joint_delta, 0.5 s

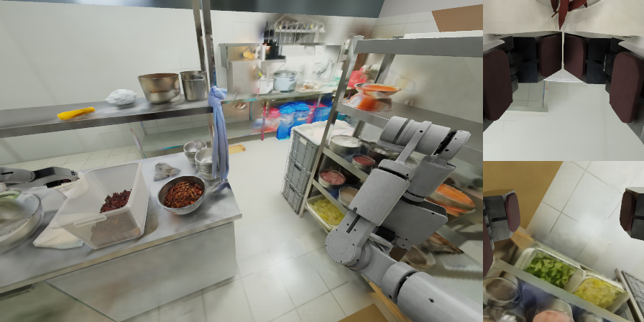R joints 154 -106 -63 -98 121 -142 -12, 360 -452 60, 1 -1 -100, 66 75 0, 101. L joints 15 24 138 46 -62 -55 -5, 748 966 72, 67 36 -65, -47 88 0, 14. Torso joints 265. Base. Camera 54 -1 682, 82 1 -58, 0 -100 -1

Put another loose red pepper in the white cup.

L492493504519503478492501 B500500500
